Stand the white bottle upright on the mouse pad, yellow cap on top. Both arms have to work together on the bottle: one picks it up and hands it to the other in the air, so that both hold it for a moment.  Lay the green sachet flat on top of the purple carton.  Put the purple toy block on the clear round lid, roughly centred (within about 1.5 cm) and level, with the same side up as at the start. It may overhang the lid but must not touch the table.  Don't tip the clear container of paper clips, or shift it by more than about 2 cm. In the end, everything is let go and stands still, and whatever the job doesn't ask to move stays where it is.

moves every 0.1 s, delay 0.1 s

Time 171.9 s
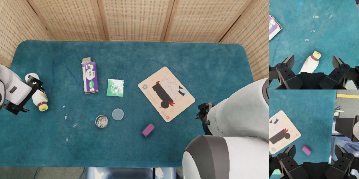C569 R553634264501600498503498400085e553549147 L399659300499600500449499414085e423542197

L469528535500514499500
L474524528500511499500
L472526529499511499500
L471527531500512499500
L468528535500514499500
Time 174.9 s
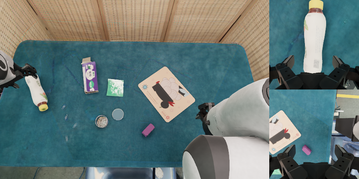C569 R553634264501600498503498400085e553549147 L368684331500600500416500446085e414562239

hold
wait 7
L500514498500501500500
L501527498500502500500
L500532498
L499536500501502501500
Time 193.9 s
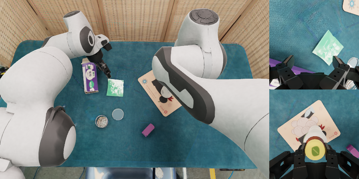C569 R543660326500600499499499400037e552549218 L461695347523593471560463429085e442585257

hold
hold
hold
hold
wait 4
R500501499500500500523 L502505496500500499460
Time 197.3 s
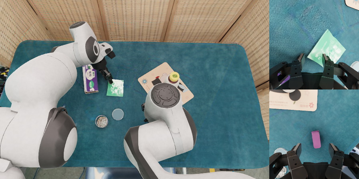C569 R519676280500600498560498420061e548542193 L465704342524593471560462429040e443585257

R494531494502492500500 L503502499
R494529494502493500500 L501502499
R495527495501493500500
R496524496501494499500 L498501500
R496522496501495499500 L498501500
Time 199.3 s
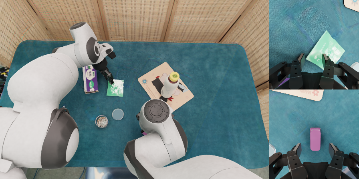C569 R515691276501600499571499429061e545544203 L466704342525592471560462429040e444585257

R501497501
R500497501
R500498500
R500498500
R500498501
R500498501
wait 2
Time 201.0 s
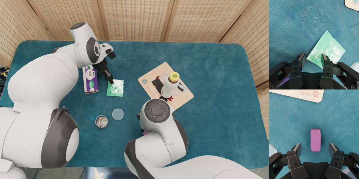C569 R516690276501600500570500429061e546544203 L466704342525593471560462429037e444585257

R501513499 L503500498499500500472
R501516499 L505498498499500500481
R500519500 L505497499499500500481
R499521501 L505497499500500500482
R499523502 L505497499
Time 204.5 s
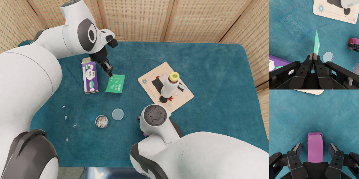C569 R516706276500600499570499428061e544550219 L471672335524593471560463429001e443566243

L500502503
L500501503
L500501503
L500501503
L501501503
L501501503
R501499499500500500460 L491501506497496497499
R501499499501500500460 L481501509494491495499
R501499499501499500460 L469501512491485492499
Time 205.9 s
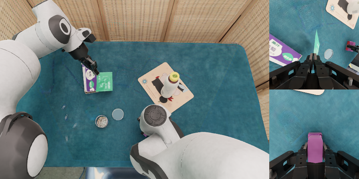C569 R516705276500600500570500429028e544550218 L454673338540585467570448451001e434571249

R484470508500500501472 L471504519490479486499
R472473512 L474505519492480486499
R469481513 L481503517493484488499
R462490516497500500490 L483503516494485488499
R457497518496501500490 L483503516494485487499
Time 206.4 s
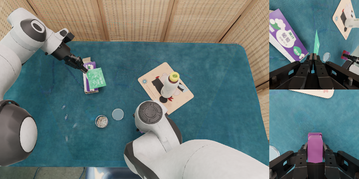C569 R510697280500600503571503429028e543547213 L440676342559575471571435474001e424578254

R458502518495502500490 L485503516495486488499
R455506520495501499490 L481505516496485487499
R454508522495501499490 L480505517496484486499
R457509522496501499490 L482504516496485487499
R456509523496501499490 L485508515497487487499
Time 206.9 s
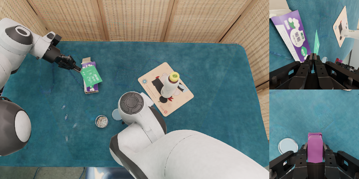C569 R496694286499600503570503429028e540549217 L431680345571567478567426491001e416584257

R458509522496501499490 L489510514498489489499
R461509521496500499490 L493511514498490490499
R469509517496500499490 L498508513499493492499
R476514514496500498490 L502507512499495493499
R482518511496501498490 L504506511500497494499
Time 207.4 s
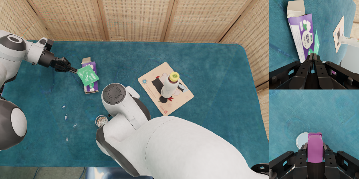C569 R484695293499600503571503429028e536554223 L425686347578560485561421500001e411589258

R485520509497501498490 L506505511500497495499
R488520507497501498490 L505504510501497496499
R489518507497501498490 L504503510501497496499
R490516507 L504502510501497496499
R490515508 L503502511502498496499
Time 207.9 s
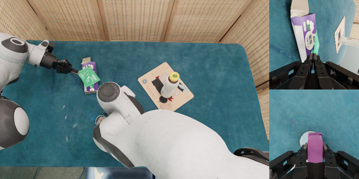C569 R480699294499600501570502429028e533557228 L425689347579559485560420502001e410592259

R491514508 L503503511502498496499
R491514507 L503503512502498496499
R492512506 L503501511502497497499
R494510506 L502501511502497497499
R495508505 L502500510502497497499
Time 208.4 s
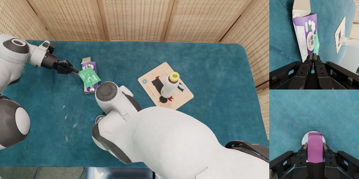C569 R478702295499600501570501429028e532559230 L425690347579559484560420502001e410593260

R496506505 L502500510502498497499
R496506505 L502500510502498497499
R496506504 L502500510502498497499
R497506503 L502500509502498497499
R498505502 L501499507
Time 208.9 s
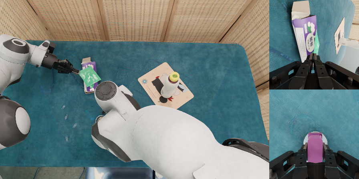C569 R478702296499600501570501429028e531560231 L426691348580558485559419502001e410594260

R499503501 L501499504
L500498502
L501498500
L501498499
L501499499
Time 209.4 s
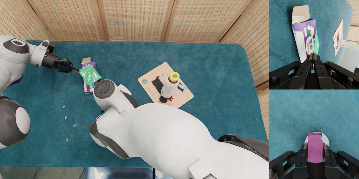C569 R477704297500600500570499428028e530561232 L426691350581557487557418501001e409595260

L500499498
hold
L500499498
L500499498
L500499498
L500499498
R501500499500499500524 L500505498499500500526
R501500499500499500524 L499510498499500500526
R501492499500499501524 L496515498499500500523
R501485499500500501516 L494518499500500500515
R501474499500500501508 L486510501500501503506
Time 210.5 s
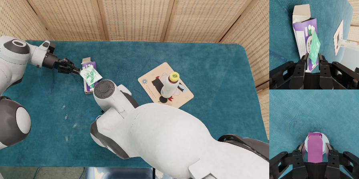C569 R477704297501600500570499429048e531561232 L426692350582556487557418502024e408596260

R501465499 L480501504501501505500
R500457498 L480481505502502512500
R499452496 L481466503502503518500
R499451495 L484451500502503524500
R500452494 L488441498501503528500
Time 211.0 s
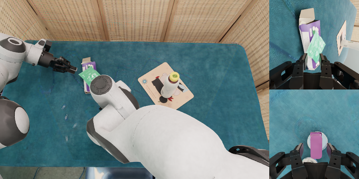C569 R477694298502600501569499428052e532557227 L420689351577562488563422500028e409594260

R501465493498499502500 L494455494500502522500
R501477493498498502500 L498473490499501515500
R500488493498498502500 L498493487498499508500
R500494492498498503500 L495507487497499505500
R500496492498498503500 L494511488497499504500
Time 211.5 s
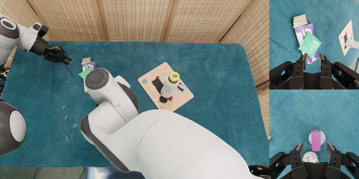C569 R477685299503600501569499428052e534553222 L419674353564576488576435496028e415582255

R499496493498499503500 L494508491498499504500
R500495495 L496503494499500504500
R500495497 L499498497
R500496498 L501495498
R500498499 L502495499
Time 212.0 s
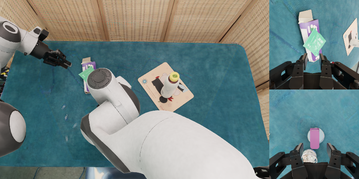C569 R477684297500600499570499428052e535553221 L418677351562578487578437497028e416581255

L501498500
hold
L499502500
L499503500
L499502501
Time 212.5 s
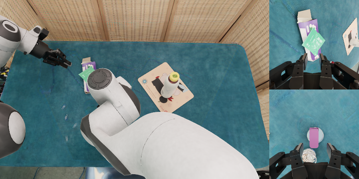C569 R477683296500600500570500429052e536552221 L418676350561578487579438497028e416580254

hold
hold
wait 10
L500500502
hold
R499500502
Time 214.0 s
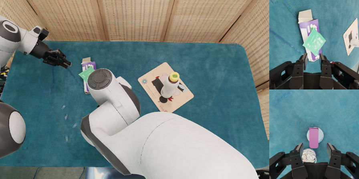C569 R477684296500600499570499429052e536552221 L418676350561578487579438497028e416580255

done
